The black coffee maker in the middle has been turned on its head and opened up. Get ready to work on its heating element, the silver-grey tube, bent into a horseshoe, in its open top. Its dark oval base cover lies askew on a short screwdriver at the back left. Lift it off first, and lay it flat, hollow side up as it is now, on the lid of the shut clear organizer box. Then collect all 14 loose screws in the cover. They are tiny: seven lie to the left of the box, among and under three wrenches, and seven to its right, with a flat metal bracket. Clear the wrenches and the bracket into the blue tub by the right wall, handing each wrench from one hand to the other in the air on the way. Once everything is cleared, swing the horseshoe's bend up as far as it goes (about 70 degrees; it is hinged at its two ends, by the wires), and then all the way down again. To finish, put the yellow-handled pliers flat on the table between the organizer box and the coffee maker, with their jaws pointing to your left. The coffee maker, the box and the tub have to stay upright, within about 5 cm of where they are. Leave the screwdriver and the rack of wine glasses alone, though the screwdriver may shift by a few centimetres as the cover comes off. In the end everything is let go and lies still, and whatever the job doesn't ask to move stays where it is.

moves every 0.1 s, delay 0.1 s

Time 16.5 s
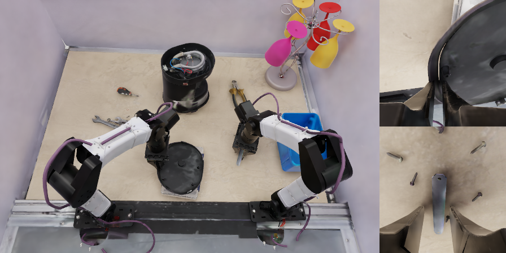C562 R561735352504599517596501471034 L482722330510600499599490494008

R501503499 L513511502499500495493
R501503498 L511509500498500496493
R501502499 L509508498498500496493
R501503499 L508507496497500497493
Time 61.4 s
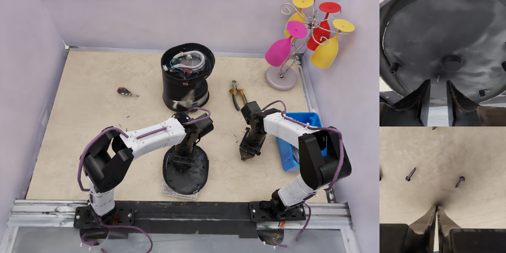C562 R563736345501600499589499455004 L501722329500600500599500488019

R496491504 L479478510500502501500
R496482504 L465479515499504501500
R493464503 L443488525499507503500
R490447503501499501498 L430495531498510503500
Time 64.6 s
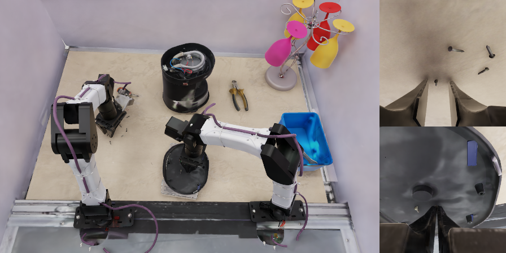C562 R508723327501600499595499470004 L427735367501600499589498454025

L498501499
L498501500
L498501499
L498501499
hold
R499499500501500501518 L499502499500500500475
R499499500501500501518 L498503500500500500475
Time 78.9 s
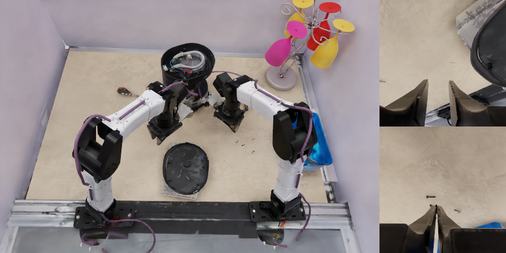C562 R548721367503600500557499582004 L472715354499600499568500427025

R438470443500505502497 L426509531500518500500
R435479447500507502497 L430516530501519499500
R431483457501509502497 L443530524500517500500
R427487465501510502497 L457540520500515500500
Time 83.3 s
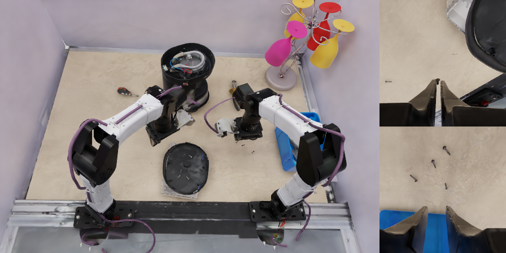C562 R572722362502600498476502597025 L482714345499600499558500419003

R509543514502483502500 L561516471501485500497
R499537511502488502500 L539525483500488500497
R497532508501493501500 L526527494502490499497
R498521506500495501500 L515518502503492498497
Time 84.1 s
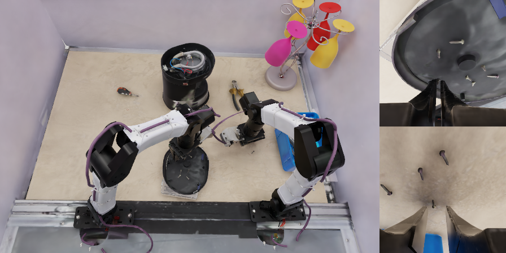C562 R573734366500600503463497593025 L497721337500600499566499425003

R501508496496498500500 L503504501
R501507496497499500500 L503503501
R501505497 L502501501
R501502498 L502499502
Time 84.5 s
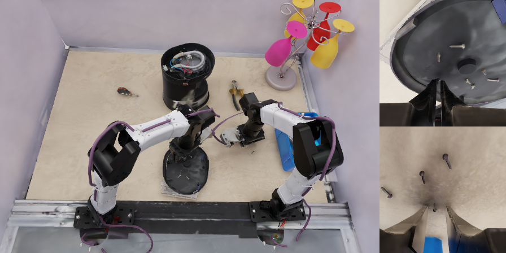C562 R574736366501600501462500592025 L497723337499600498568499427003

L501498501
L501498501
L501498501
L501498501
L501498501
L502498501
L502498501
L501498501
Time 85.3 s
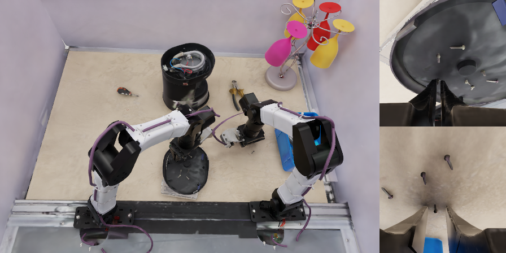C562 R574736366501600501461500592025 L498722338499600498568499427003

L500499500
hold
hold
R500501499499500500475 L500500499500501500517
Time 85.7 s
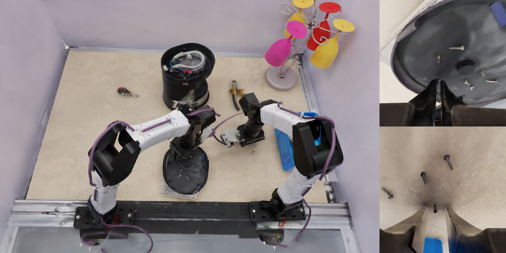C562 R574736366501600501461500592025 L498722338499600498568499427003

R500502499499500500475 L500499499500501500517
R500502498499500500484 L499498499500501500515
R501502496 L499497500
R501501498 L496489501
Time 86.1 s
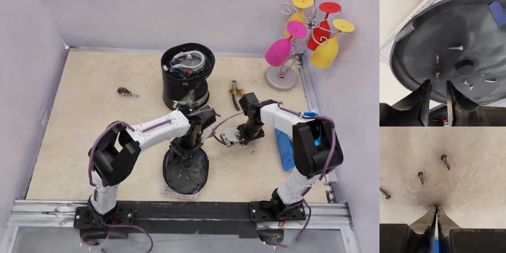C562 R573736366500600501461499592003 L498722337499600498568499427019

R500499500 L494482502
R500489500 L481478506500495500500
R500478500 L467477510500489500500
R495458498499506499498 L448481514501478500505
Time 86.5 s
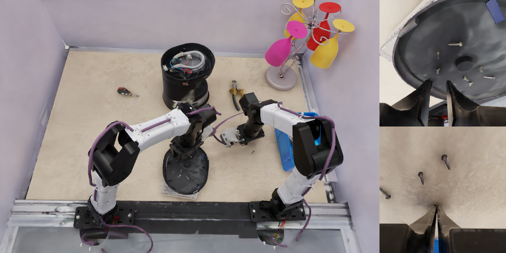C562 R574735365501600500461500592003 L496719339499600498570499428019

R489438498500511500498 L434484518501469499505
R467432488502523500498 L423493516500461500505
R449433474502533500498 L422498516499457501500
R432452457500541500498 L423502516499455501500
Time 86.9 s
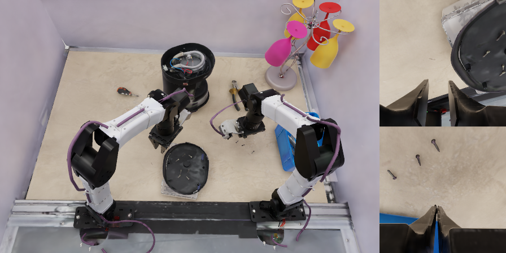C562 R566721366500600501472499596003 L475715346501600499590499456024

R427470450498547499498 L425503516499454500500
R427483449498552499498 L425503516500454500500
R425490453499555499498 L425503517501454500500
R422495455500556499498 L429509517501456500500
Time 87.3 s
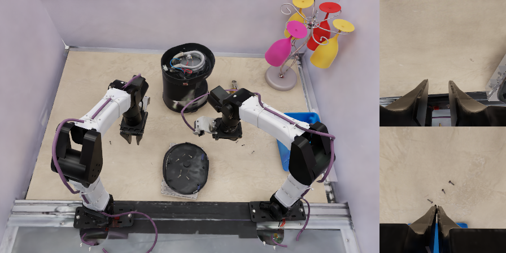C562 R542715351500600499506501600003 L451716352501600498600499502024

R420495457501556499498 L432517516501458500500
R427502462502549500498 L447531513501471500500
R436511467502542500498 L459544510499483500500
R460518478502531500498 L478549505499493500500
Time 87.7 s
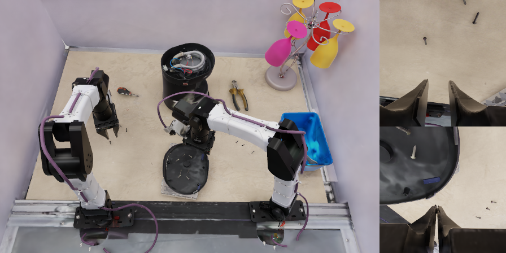C562 R520718338502600498545501589003 L432721357501600499593499537024

R473521490503521501498 L488547503
R482512500504514503498 L494537502
R487505502504509504498 L494528502
R492501502504506502498 L494519501
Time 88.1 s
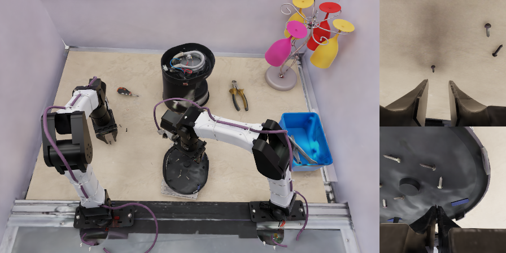C562 R515723335502600498558501582003 L431732358502600499592499538024

R495500501503504501498 L494513498
R496499501503503501498 L494509496
R496499501503503501498 L495508494
R497499501502502501498 L495508493
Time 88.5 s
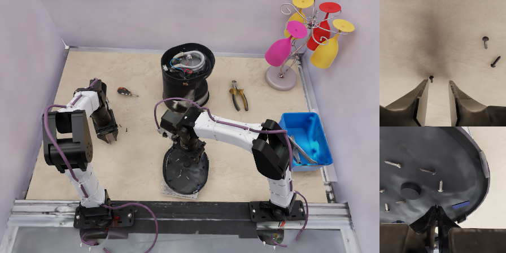C562 R514724335502600498560501580003 L431734360501600501592498538024

R497498500 L495508492
R499498500 L496507492
L497504495
L499502499
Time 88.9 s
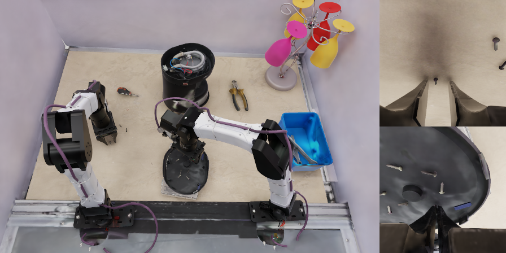C562 R514724335501600498561501579003 L430735358502600499592499539024

hold
hold
hold
hold
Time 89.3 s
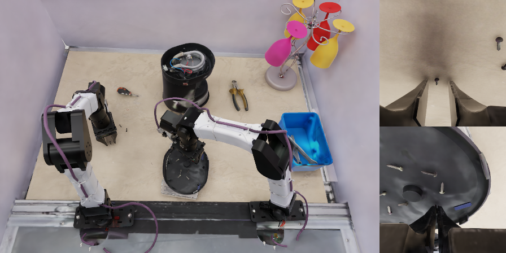C562 R514724335501600499561500579003 L430735358502600499592499539024

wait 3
R500498500501500500518 L500501500500500501475
R499497500501500500518 L500502500500500501475
R499497500500500500515 L499502500500500501484
R499496500 L499502499
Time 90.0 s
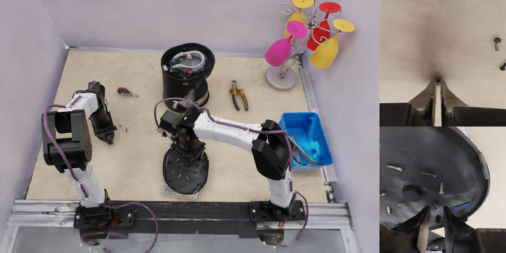C562 R514724335502600499561500580020 L430735358502600499592499539004

R502487501 L499500501
R504479502 L499499503
R519475506500492501500 L499489503
R532472511501484502500 L499480503
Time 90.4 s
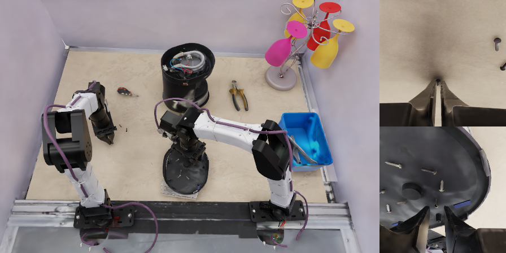C562 R515722335503600499560499580020 L430735358502600499592499539004

R551476516501470502500 L503461501
R568486518500461500500 L507445500
R575496519499453498506 L526435490
R574502521499448498506 L544430480
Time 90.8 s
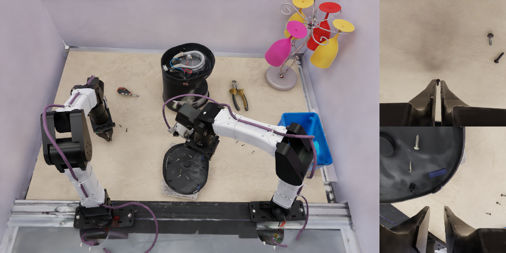C562 R536716340501600500531500595023 L431725360500600499593500537004

R571503522499445500505 L566444469
R569504523499443501500 L577459462499497499497
R565509524500443502500 L579476460499494499497
R562514523500443502500 L578487457498492499497
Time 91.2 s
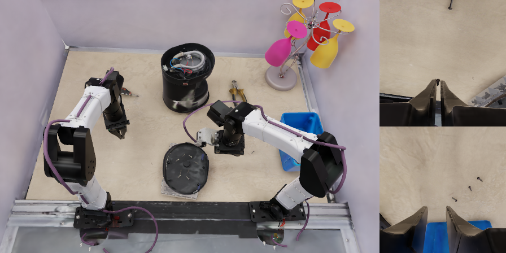C562 R556716345502600500492500600025 L451714353500600502595499531004

R550529520500452501500 L577493456497491499497
R540539518499461501500 L576492459499490499497
R521545514500473501500 L576493461500489499497
R509545513500482502500 L575496462500489499497
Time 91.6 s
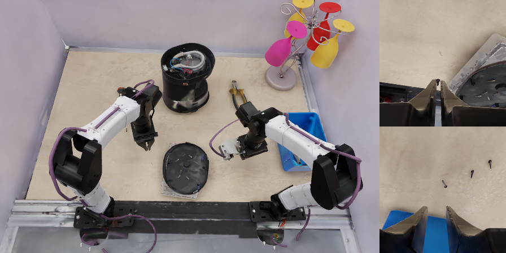C562 R572725348502600499458502591025 L475715341500600500596501529004

R500537511501489502500 L565505468500488499497
R498531509500493502500 L557514477500488499497
R498520507500496502500 L538519488500489499497
R499512505 L524520496501490498497
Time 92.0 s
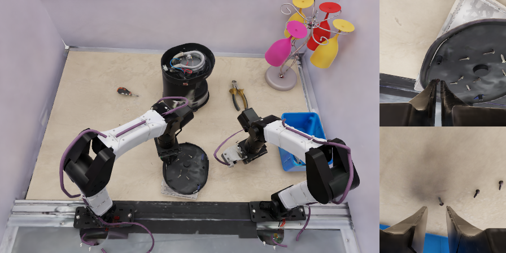C562 R572734350501600501450499586025 L492720331497600498595503532004

R500508502 L513512500501492497497
R501508499 L506505499501494498497
R502508497497500500500 L505500498500495498497
R502508496496500500500 L503498497500496499497
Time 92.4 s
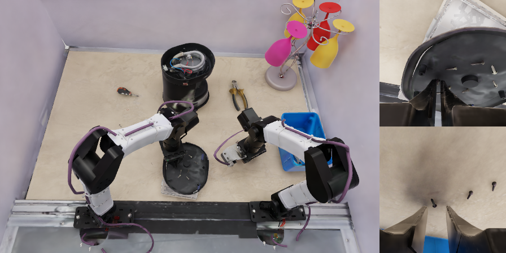C562 R572734352500600503449497586025 L495723333499600499593501536004

R502507496496500500500 L502498495499496499497
R501505497 L501498494499497500497
R499502498 L501498494
R498501498 L501497495
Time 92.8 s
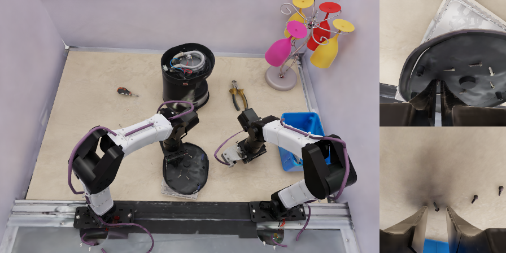C562 R573736351501600501449500586025 L495723333499600500592501538004

R498501498 L501497496
R498501498 L500497498
R498501498 L500497499
R498501498 L499497499
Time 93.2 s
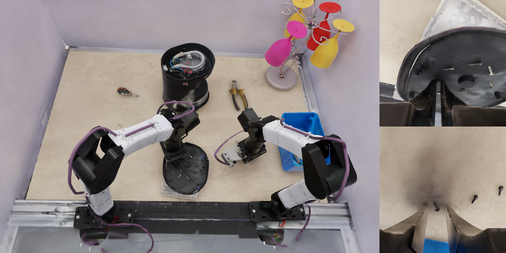C562 R573736351501600501449500586025 L496723332499600500592501539004

R498501498 L499498499
R498501498 L499498499
R498501498 L499498499
R498501498 L499498500
R498501498
R498501498
R498501498
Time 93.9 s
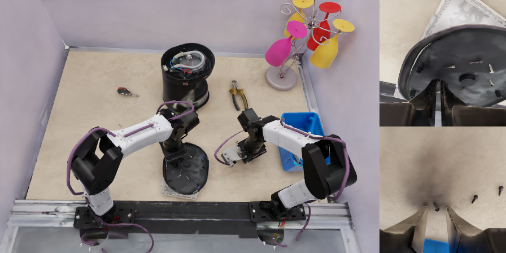C562 R573736351501600501449500586025 L495723332500600500592501539004

R498501498
R499501498499500501475 L500500500500500500517
R499502498499500501475 L500499500500500500517
R500502497499500500484 L500498500500500500515
R502501495 L501497500
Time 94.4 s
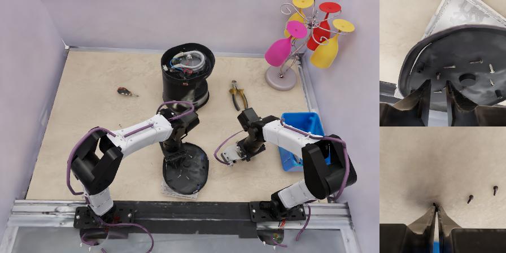C562 R572736352500600502449498586005 L495723332499600500592501539019

R502499497 L499489502
R501497499 L498481504
R501487499 L488476513501499499500
R501477499 L479473524501497498500
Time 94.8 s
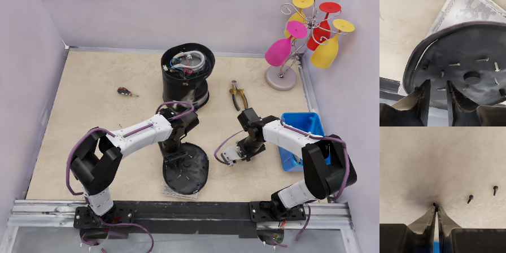C562 R572736352500600502449498586005 L494720331498600498592502539019

R495456497498507499496 L463479535501494498500
R490437499501513499496 L452485542501492499500
R471431494503526499496 L443492547501492500506
R457435482502536499496 L440495550501492499506
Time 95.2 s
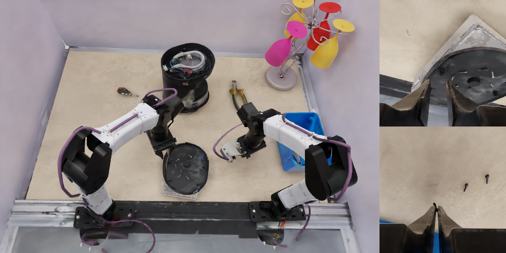C562 R568724353499600500454499589005 L481716342500600497587502549020

R444456470499545498496 L438497554502492499505
R440473465498552497496 L437499556502492499500
R436487464497557496496 L437504556500493500500
R431492465499560497496 L436507555499493501500
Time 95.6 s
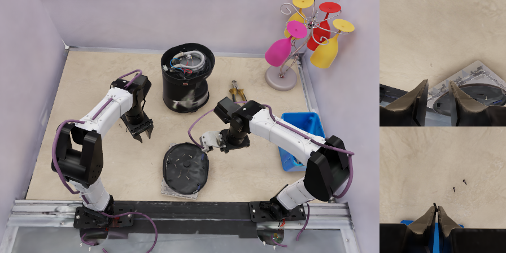C562 R547715343499600498486502599005 L461714357501600500579499561025

R425491469502562498496 L438514553499493501500
R421492471504563499496 L439520550500494500500
R429501475504556499496 L451532539
R437510478504549499496 L461542532
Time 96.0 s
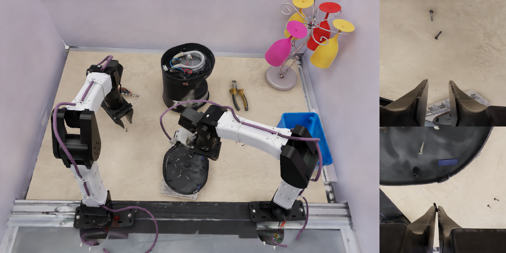C562 R523716333500600497534503594005 L442719371501600498572501569025

R461517487504535499496 L478545523
R474519497505523501496 L487544520502503501500
R484510505506514503496 L493537514503502501500
R489503507506509503496 L495532509
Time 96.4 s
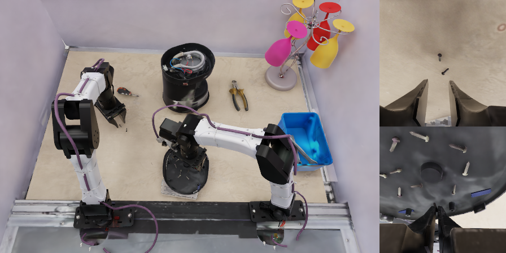C562 R515723328503600495556502582005 L438729375501600498573501568025

R493500506505506502496 L495524507
R496499506505504501496 L495517508
R497499505504503500497 L495514507
R498499505504503500497 L495513505
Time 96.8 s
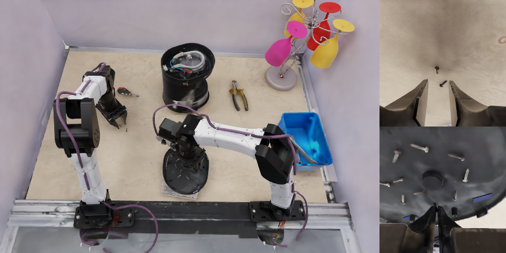C562 R514723328501600496559502581005 L438732376501600500573499568025

R498499505504503500497 L495513503
R498499504504502500497 L495513503
R499499504503501500497 L495511502
R500499502 L495507501
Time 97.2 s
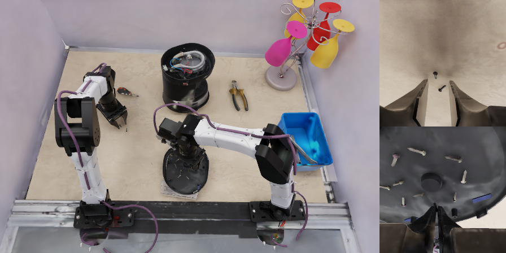C562 R513723329501600498561501579005 L437735377501600499574500568025

R500498501 L496501501
L497500501
L497500501
L498500501
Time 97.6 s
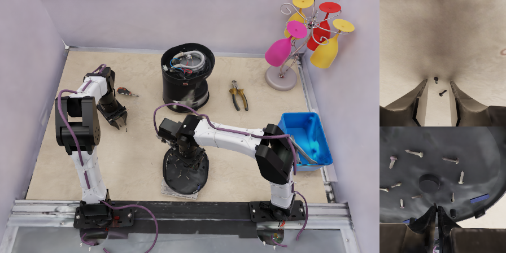C562 R513723329501600499561500579004 L437735377502600499574500568025

L498500501
L498500501
L498500501
L498500501
L498500501
L498500501
L498500501
L498500501
R499498500500499501517 L498500501500500501475
R499498500500499501517 L498501501500500501475
R499497500500500500515 L498501499499500501483
R499496500 L498502496
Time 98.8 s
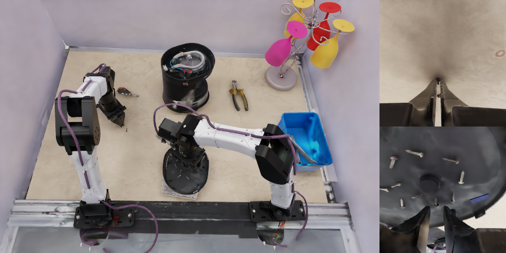C562 R513723329501600499561500579020 L437735378502600500573498568003

R501488502 L498500498
R503479504 L499499500
R514475512500511501500 L499488500
R525475519500522501500 L501478500
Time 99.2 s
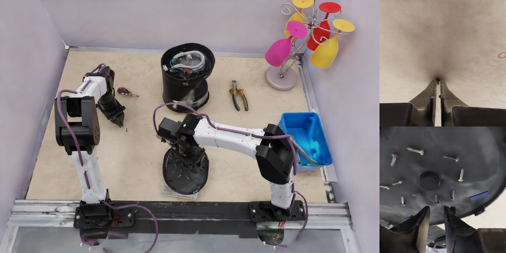C562 R513721330501600499561500579020 L435735378499600500573501568003

R536479525500535500500 L509458497499502498498
R543486528500544500500 L517441493500503496498
R546496524498549498500 L536435476500507496498
R545502521497550497500 L553431461501510495498
